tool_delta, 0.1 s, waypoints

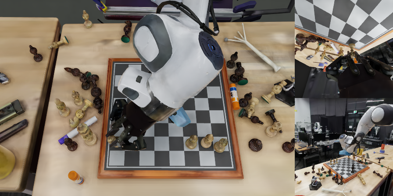R -89 618 198, -58 79 -21, 41 7 -91, 21. Camera 693, -1 89 45, 100 1 0

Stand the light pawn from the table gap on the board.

R509498506499500500479
